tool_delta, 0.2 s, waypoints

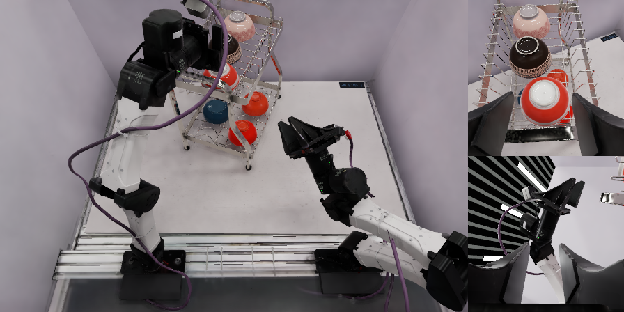R 115 549 416, -41 -51 76, -44 84 32, 35. L -76 468 593, 39 24 89, 91 2 -40, 70. Camera 969, -2 86 51, 100 3 0

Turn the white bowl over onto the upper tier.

R500500500500500500501 L494506471502495501501
